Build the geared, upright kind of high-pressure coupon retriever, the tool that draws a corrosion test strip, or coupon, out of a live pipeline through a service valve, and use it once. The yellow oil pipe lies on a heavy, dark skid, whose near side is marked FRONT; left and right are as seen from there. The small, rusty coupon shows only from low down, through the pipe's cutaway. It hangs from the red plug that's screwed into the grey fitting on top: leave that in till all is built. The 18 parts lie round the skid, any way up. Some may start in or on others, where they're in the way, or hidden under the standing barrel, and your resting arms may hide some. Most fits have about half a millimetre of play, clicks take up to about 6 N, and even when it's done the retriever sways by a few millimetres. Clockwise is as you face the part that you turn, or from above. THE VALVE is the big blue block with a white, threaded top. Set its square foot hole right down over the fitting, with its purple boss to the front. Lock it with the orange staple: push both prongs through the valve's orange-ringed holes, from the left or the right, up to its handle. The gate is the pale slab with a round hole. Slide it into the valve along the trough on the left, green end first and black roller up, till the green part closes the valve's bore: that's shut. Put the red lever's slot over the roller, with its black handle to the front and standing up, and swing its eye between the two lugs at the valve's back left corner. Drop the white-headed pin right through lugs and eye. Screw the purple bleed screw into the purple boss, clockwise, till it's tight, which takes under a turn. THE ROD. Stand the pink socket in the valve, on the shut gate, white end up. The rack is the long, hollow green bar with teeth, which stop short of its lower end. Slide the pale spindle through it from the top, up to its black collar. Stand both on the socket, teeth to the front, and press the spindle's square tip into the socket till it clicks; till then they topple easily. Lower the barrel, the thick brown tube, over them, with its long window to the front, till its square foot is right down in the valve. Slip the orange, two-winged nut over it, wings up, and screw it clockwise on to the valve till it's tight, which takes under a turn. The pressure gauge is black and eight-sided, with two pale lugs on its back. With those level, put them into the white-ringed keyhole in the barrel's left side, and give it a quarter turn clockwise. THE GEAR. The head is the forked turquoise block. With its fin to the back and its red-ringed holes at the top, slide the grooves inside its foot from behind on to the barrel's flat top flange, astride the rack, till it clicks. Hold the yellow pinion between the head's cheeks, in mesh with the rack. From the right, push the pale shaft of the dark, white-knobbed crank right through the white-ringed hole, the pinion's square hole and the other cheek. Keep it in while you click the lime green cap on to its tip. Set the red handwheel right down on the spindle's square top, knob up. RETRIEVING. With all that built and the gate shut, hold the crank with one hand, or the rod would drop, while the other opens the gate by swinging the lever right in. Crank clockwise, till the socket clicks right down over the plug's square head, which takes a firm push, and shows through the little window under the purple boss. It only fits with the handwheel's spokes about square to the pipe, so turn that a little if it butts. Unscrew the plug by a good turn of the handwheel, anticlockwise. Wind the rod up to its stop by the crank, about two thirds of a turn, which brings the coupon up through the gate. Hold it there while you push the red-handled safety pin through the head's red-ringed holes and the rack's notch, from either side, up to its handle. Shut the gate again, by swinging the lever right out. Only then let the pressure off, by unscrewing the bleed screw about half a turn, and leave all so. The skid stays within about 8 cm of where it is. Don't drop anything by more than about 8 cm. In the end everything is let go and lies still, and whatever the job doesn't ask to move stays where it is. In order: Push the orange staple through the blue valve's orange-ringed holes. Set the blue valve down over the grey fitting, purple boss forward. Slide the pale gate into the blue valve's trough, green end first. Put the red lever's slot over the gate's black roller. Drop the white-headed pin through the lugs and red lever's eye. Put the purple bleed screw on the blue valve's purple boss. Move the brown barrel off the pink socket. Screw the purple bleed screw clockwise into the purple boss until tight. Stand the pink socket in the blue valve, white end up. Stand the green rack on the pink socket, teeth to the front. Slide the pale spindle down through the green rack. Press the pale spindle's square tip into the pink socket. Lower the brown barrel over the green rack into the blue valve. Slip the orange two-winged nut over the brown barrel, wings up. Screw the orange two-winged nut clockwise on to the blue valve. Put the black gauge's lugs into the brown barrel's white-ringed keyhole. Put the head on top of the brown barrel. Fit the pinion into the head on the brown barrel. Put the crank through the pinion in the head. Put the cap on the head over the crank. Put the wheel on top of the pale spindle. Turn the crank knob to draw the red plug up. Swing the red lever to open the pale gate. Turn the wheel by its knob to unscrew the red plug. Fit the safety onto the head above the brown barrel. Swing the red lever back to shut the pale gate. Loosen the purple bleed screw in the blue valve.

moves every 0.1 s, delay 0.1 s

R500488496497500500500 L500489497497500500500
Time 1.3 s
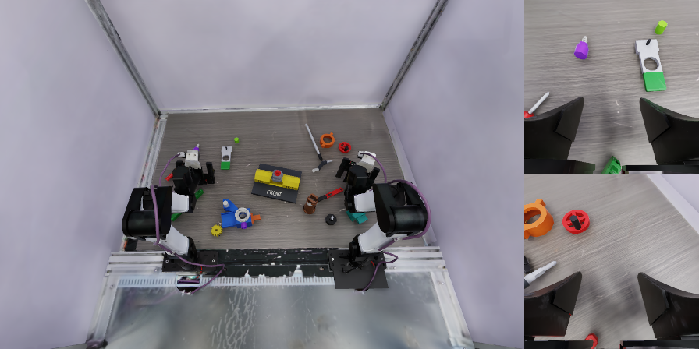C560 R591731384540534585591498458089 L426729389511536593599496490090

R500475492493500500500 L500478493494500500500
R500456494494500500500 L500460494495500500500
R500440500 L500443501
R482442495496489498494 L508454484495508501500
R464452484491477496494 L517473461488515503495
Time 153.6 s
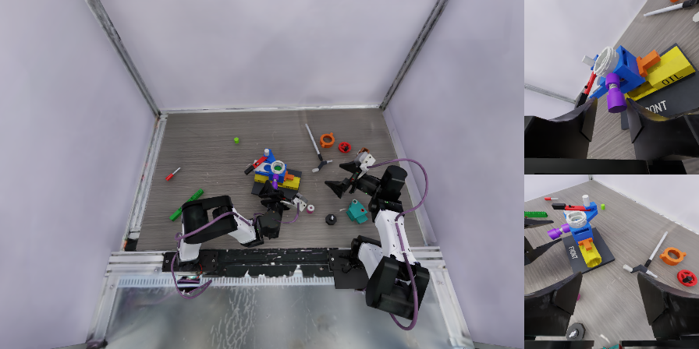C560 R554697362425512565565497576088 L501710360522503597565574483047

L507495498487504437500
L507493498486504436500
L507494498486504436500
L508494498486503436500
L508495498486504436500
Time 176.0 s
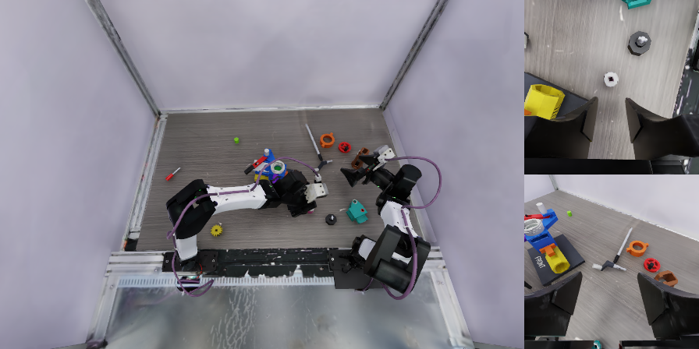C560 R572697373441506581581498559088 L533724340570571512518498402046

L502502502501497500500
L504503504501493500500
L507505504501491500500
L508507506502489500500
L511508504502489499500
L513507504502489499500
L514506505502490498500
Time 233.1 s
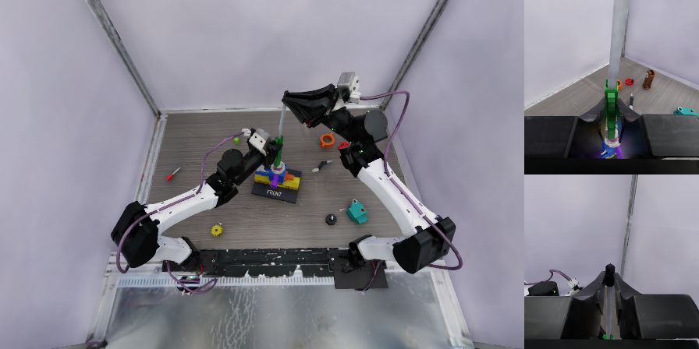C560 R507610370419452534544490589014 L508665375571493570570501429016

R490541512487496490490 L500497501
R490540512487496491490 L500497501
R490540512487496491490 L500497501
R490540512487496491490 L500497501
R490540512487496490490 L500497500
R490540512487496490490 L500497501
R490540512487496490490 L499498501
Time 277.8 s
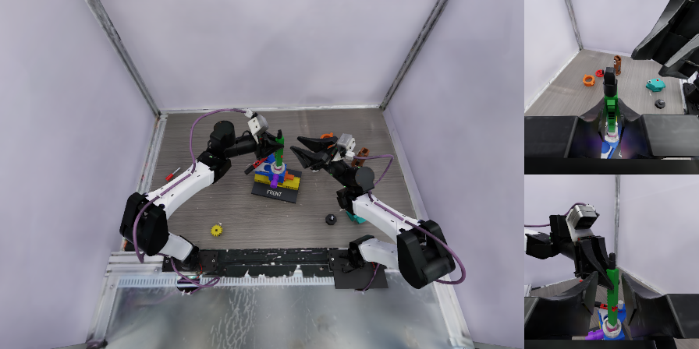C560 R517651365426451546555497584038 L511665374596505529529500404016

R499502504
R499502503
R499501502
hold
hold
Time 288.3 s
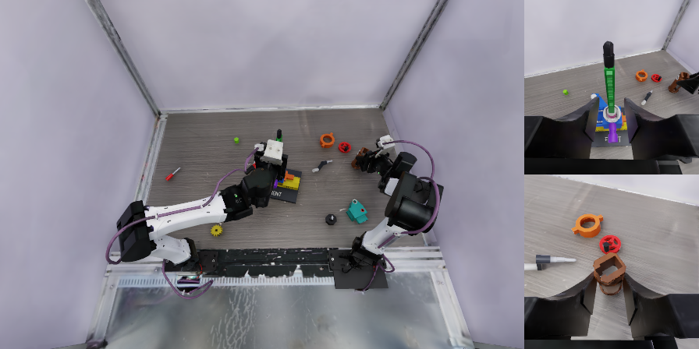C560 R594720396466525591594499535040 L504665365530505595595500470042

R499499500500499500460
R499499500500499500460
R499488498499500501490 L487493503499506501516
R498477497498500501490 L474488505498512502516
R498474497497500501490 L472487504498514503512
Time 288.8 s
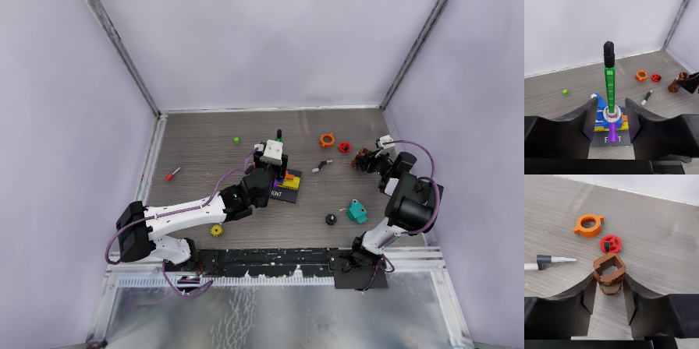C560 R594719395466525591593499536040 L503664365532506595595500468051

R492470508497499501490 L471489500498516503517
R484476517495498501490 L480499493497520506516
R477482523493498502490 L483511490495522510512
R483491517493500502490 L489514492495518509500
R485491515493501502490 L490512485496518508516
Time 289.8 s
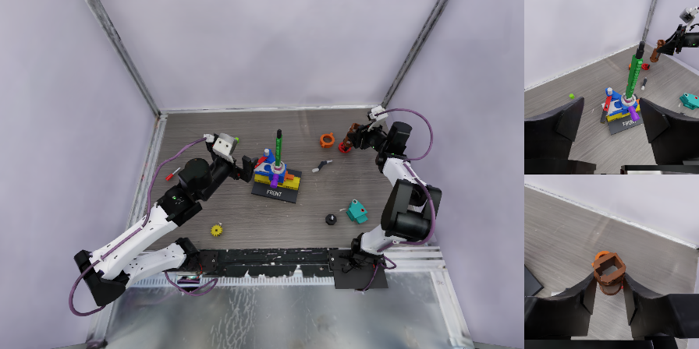C560 R581696408457523587589496545040 L480656361556507582583500444089

R476486514492501501490 L491518473495518506500
R480491512493501501490 L494517478495515505500
R480491510493501501490 L496515477496515505500
R480493508492502501490 L497514475496515504500
R474489509492501501490 L495518473495515504500
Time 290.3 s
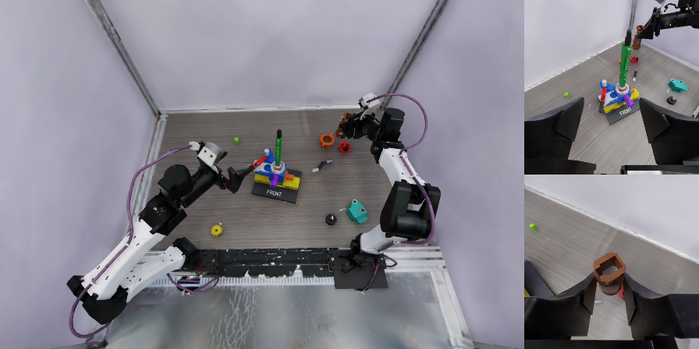C560 R570685412453524585587496549040 L474656352568508573573500432089

R479491508493501501490 L496514478496512503500
R479490506493502500490 L501511485497510503500
R479492504493502500490 L505510492497508503500
R473488504493502500490 L506510497497505503500
R478492504494502500490 L504509499497503503500
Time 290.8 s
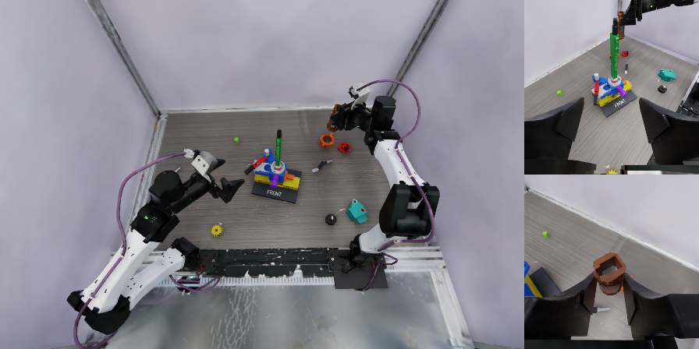C560 R559676414450525583585496553040 L472658346575510566566500425089

R479490502494502500490 L503508500498503503500
R480491501493502500490 L503507501498502502500
R475487500493502500490 L503505501
R479490500494502500490 L502503502
R479490497494502499490
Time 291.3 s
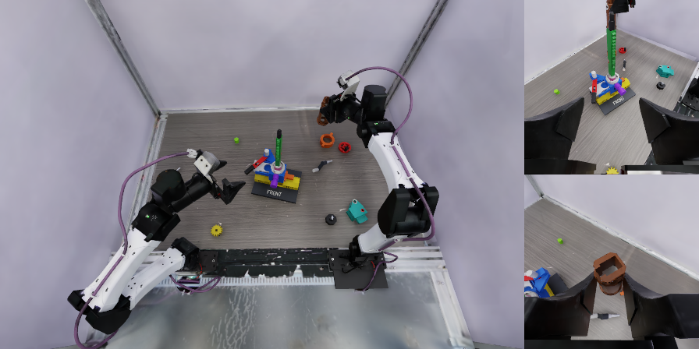C560 R547666414446525580582496557040 L473660345576513564564499423089

R479492496493502499490
R475486494493502499490
R480490496495502499490
R481491493494502499490
R482493492494502499490
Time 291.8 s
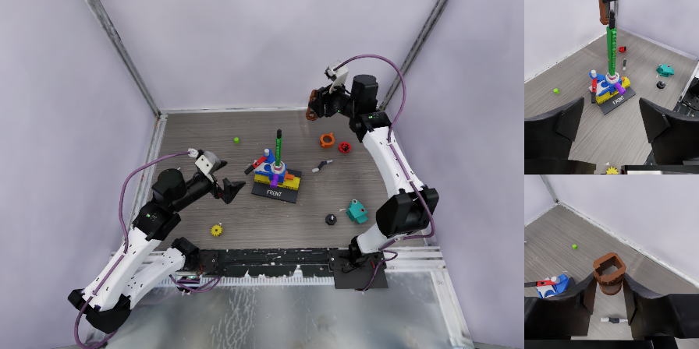C560 R537656411442525578580496560040 L473661346576513564564499423089

R477487489494502499490
R480489492495502499490
R481489490495502499490
R483492488494502498490
R480490485494502498490
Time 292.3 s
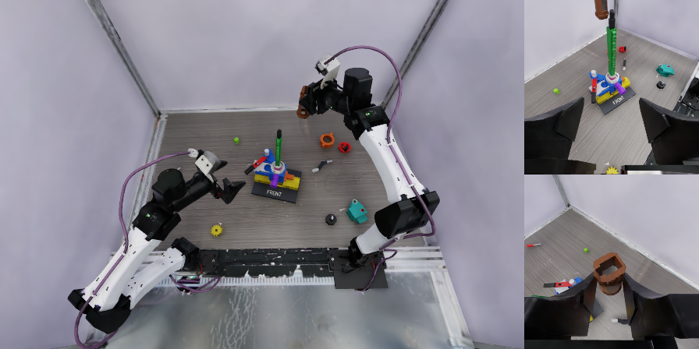C560 R527646405439525575577497564040 L473661346576513564564499423089

R483493488495502498490
R484492486495502499490
R486493485495503498490
R483488481495502498490
R486491485495502499490
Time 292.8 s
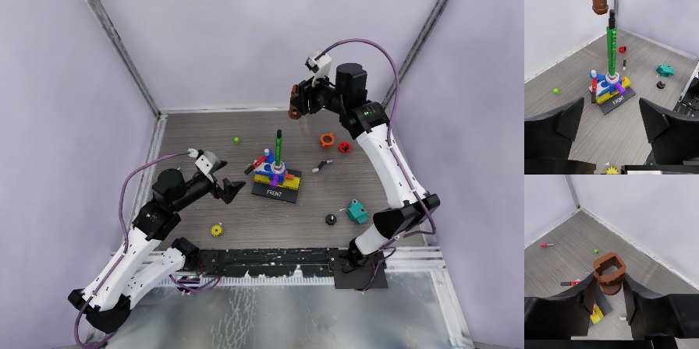C560 R518638397436525572574497567040 L473661346576513564564499423089

R488491484496502499490
R489494483495503498490
R486491478495502498490
R488492483496502498490
R492494484496502499490
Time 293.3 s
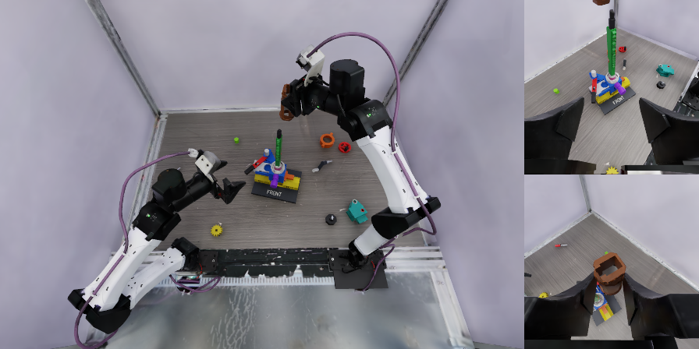C560 R511630388432524570571497570040 L473661346576513564564499423089

R496500487496504498490
R495501487495503498490
R496501490496503498490
R498497492497503499490
R499500496498504498490
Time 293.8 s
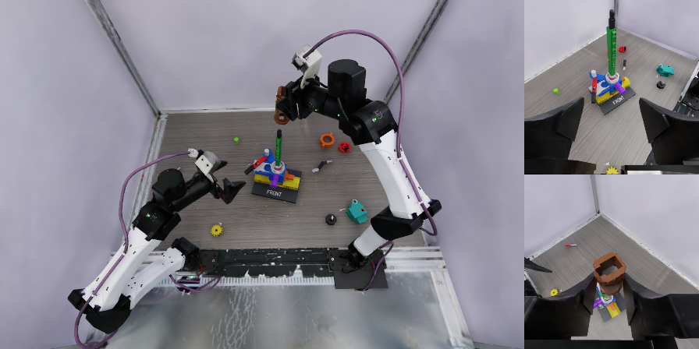C560 R507623379429523567568498573040 L473661346576513564564499423089

R498503497497504498490
R497504499497504498490
R498504500497504498490
R499504501498504499490
R498504501498503499490
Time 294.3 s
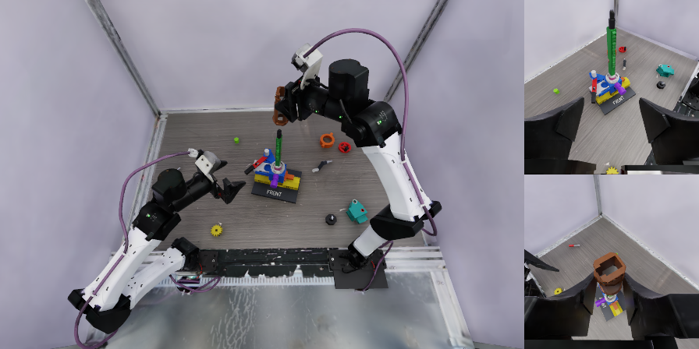C560 R506621375429523566568498574040 L473661346576513564564499423089

R499504501498503499490
R500504502498504499490
R501504503498504499490
R501504504498504499490
R502504505499504499490
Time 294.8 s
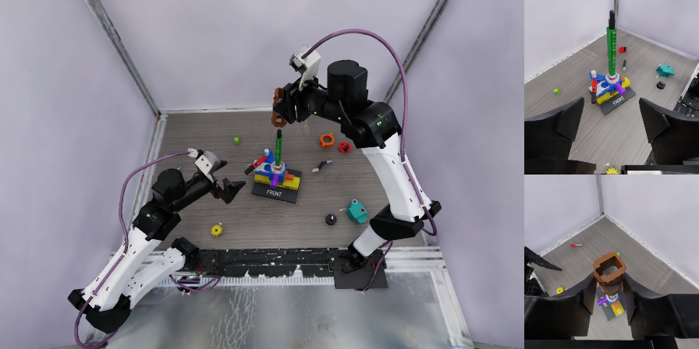C560 R504620374428523565567498574040 L473660346576513564564499423089

R502504506499504499490
R502504506499504499490
R501504505499504499490
R500504504499503499490
R499504503
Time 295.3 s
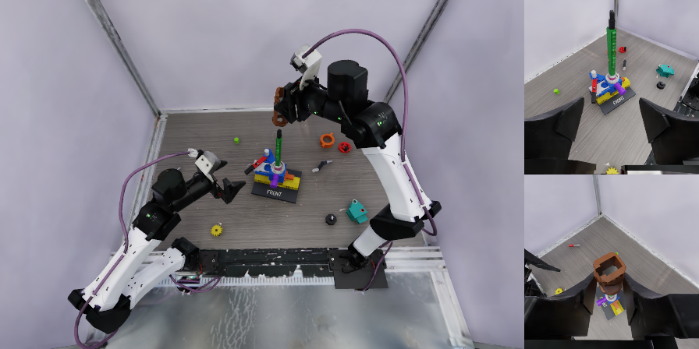C560 R505620374430523567569498572040 L473660346576513564564499423089

R499503503
R500502502
hold
R500498499
R500498499
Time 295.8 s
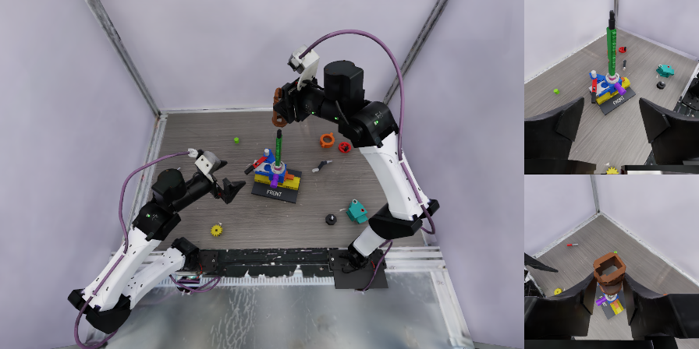C560 R505622375431525568570498571040 L473660346576513564564499423089

R501498499
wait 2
R501502500500501501490
R501505501501502502490
R501510500501503502490
R502512499501503502490
R502508499503503503490
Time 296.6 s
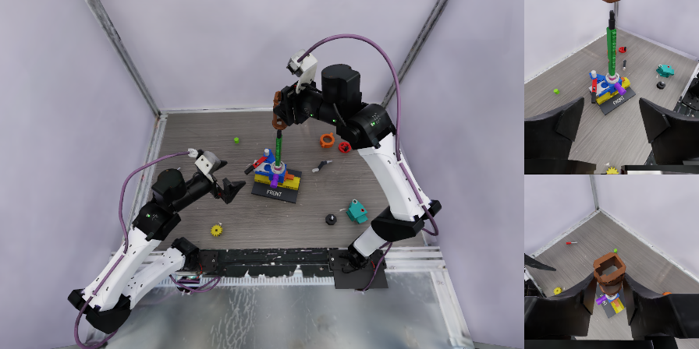C560 R505625375432527568571499571040 L473660346576513564564499423089

R501506499504502504490
R500508500504502504490
R499509500504501503490
R499506500504501503490
R499504500503501503490
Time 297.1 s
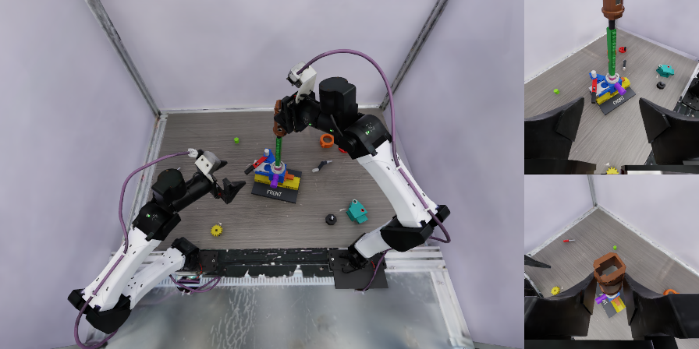C560 R506632375433527569572499569040 L473660346576513564564499423089

R500502500503501503490
R501502499503501502490
R501504498
R501505498
R501505498502500501490
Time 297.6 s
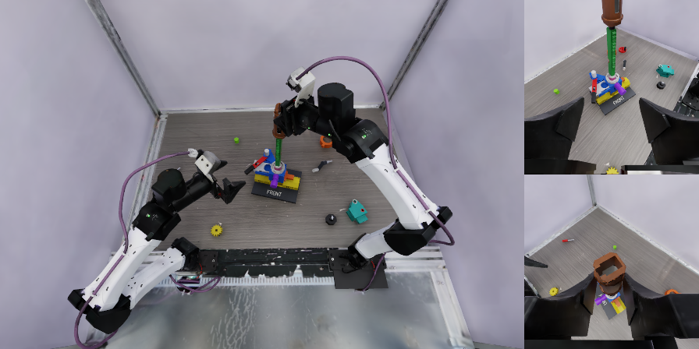C560 R505636375434527570572499569040 L473660346576513564564499423089

R501502499
hold
R500498499
hold
hold
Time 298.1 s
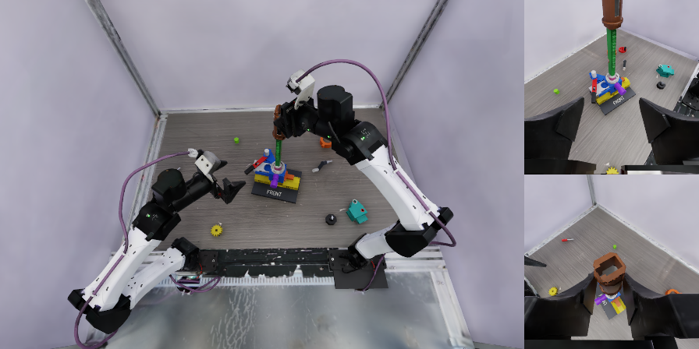C560 R505637375434527570572499569040 L473660346576513564564499423089

hold
R501498499
R500498499
hold
hold
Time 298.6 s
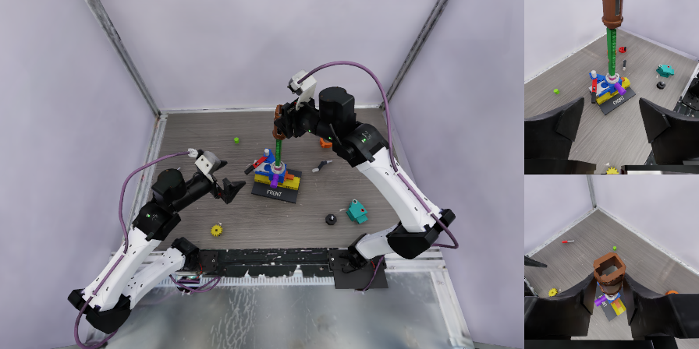C560 R506636375433524570572499569040 L473660346576513564564499423089

R500502500
R500503501
R501502501
R500503501
R500503501
R500506502
R500507502
R501508502
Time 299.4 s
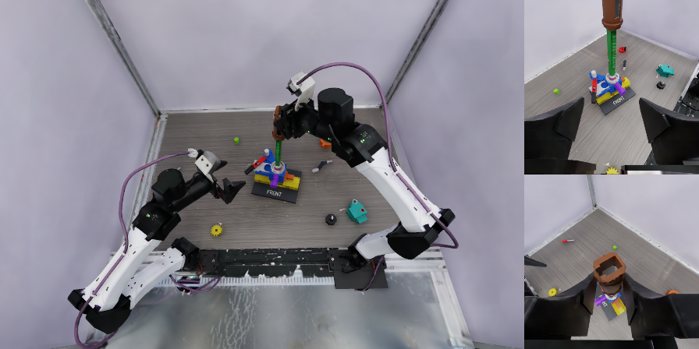C560 R505638375433525570572499569040 L473660346576513564564499423089

R501506501
R502502500
R502501500
R502501500
R501504501
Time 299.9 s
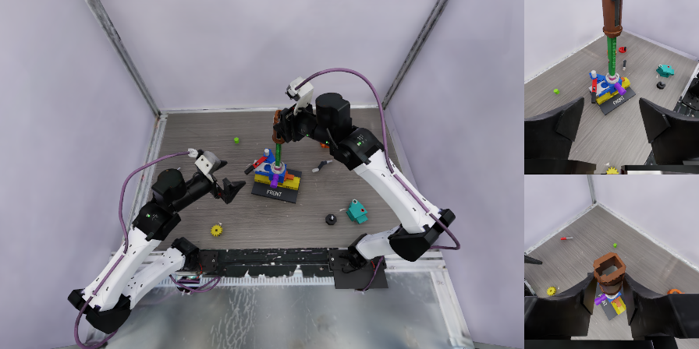C560 R505641375434526570572499569040 L473660346576513564564499423089

R501502501
hold
R501497501
R501496501
R502497501
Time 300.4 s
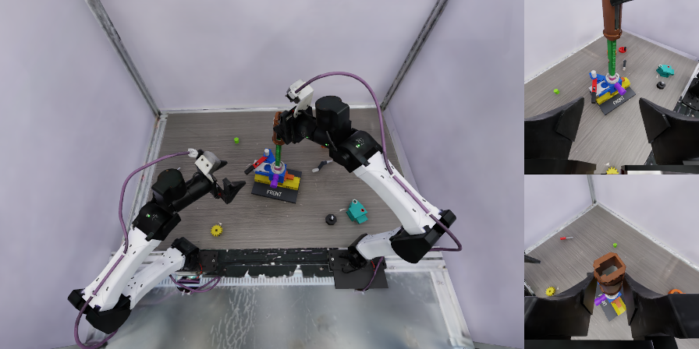C560 R505643375433526570572499569040 L473660346576513564564499423089

R502498501
R501498501
R501499501
hold
R500508501
R499516501501500501490
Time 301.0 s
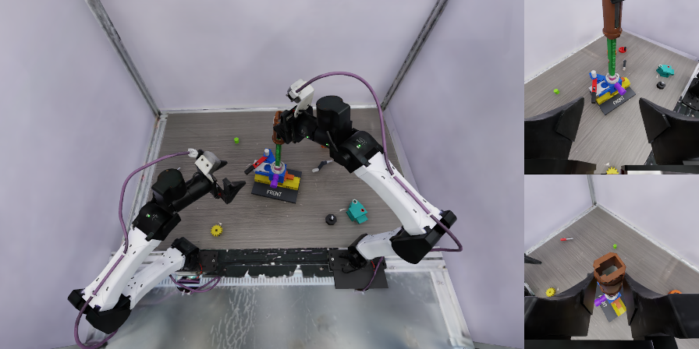C560 R505642375433525570572499569040 L473660346576513564564499423089

R499525501
R499526501
R498514502
R498509502502500502490
R498506502503500502490
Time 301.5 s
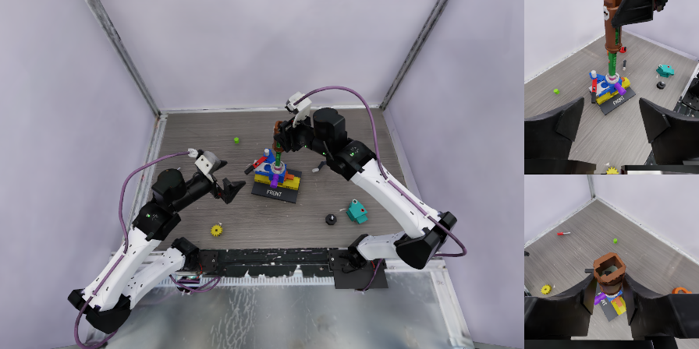C560 R505653374434526570572499569040 L473660346576513564564499423089

R499507501
R499508500
R499507501
R500507501500500500490
R500508501
